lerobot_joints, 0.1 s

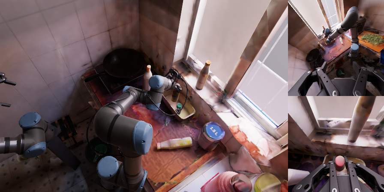R joints -80 -99 -116 -15 70 23, 655 -395 242, 66 -25 -70, -35 -94 0, 32. L joints -130 -34 -88 -102 86 25, -9 91 634, 50 -54 -68, -85 -47 -25, 88. Camera -153 -593 1291, 49 28 -82, 49 -87 0
{"right_j1.pos": -79.5, "right_j2.pos": -98.8, "right_j3.pos": -116.2, "right_j4.pos": -15.0, "right_j5.pos": 70.1, "right_j6.pos": 23.0, "right_grip.pos": 37, "left_j1.pos": -130.3, "left_j2.pos": -34.1, "left_j3.pos": -88.0, "left_j4.pos": -102.0, "left_j5.pos": 86.2, "left_j6.pos": 24.6, "left_grip.pos": 100}

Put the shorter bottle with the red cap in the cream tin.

{"right_j1.pos": -79.5, "right_j2.pos": -100.0, "right_j3.pos": -117.8, "right_j4.pos": -12.4, "right_j5.pos": 70.1, "right_j6.pos": 23.1, "right_grip.pos": 0, "left_j1.pos": -130.3, "left_j2.pos": -34.1, "left_j3.pos": -88.0, "left_j4.pos": -102.0, "left_j5.pos": 86.2, "left_j6.pos": 24.6, "left_grip.pos": 100}
